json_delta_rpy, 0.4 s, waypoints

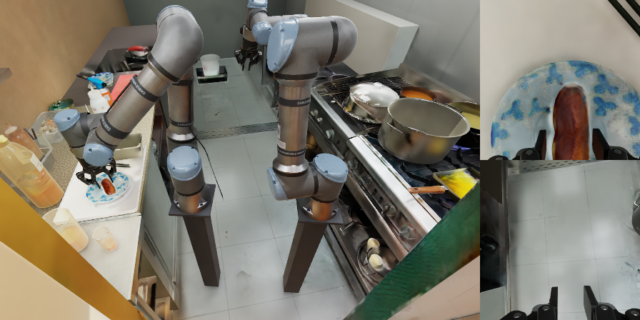R 602 67 306, 28 16 -95, 18 -98 -12, 28. L 14 607 69, -1 0 -100, 70 -71 -1, 47. Camera -593 0 800, 72 7 -69, 7 -100 -2

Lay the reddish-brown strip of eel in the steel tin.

{"right": {"position": {"x": -0.1, "y": 0.0, "z": -0.1}, "rotation": {"roll": -0.1, "pitch": 0.0, "yaw": 0.0}}, "left": {"position": {"x": 2.6, "y": -0.2, "z": -12.0}, "rotation": {"roll": 0.0, "pitch": -0.5, "yaw": -0.5}, "grip": 0.55}}
